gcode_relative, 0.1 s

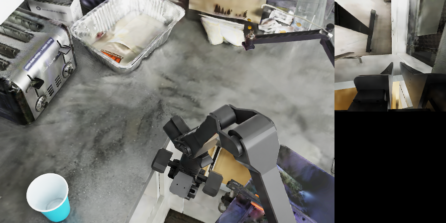R 348 -95 -40, 12 8 -99, 95 27 14, 15. Camera 69 317 1022, 36 -44 -82, -78 -63 0

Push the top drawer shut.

G91 G1 X0.7 Y-0.9 Z-4.5 A0.0 B0.0 C0.0 S15.4
